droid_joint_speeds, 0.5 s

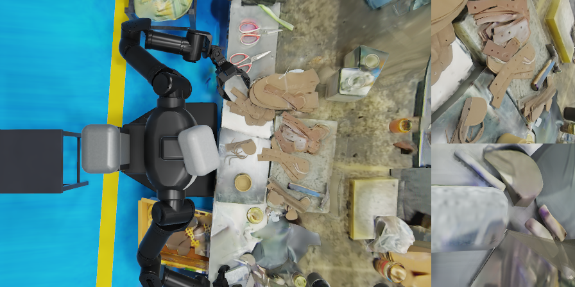R joints 36 -47 -32 -85 -14 29 50, 241 -628 21, 41 11 -91, 29 -96 1, 92. L joints 56 38 32 -136 23 16 -47, 277 241 190, 49 -70 -53, -82 -57 0, 92. Camera 158 -13 2000, 0 2 -100, 100 -1 0

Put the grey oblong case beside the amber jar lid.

[-0.01, -0.01, 0.01, 0.02, 0.00, -0.01, 0.01, 0.52, 0.00, 0.00, 0.00, 0.00, 0.00, 0.00, 0.00, 0.00]
